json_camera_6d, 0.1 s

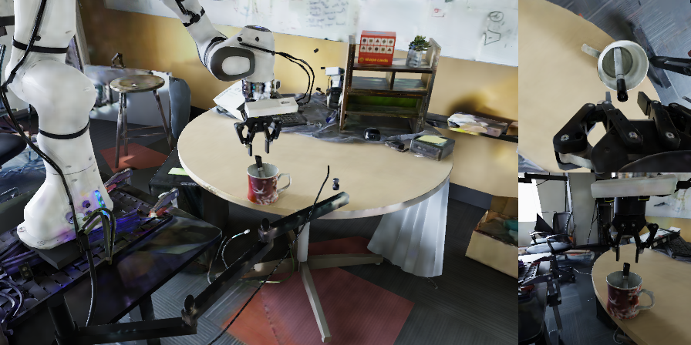R -2 -64 1177, 0 87 49, -95 15 -27, 48. Camera 656, 0 -87 -49
{"arm": {"position": [-0.002, -0.064, 1.177], "rotation": [0.309, 0.469, -0.828, -0.951, 0.154, -0.267], "gripper": 0.048}}

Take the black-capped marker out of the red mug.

{"arm": {"position": [-0.005, -0.050, 1.184], "rotation": [0.344, 0.461, -0.818, -0.939, 0.171, -0.299], "gripper": 0.048}}
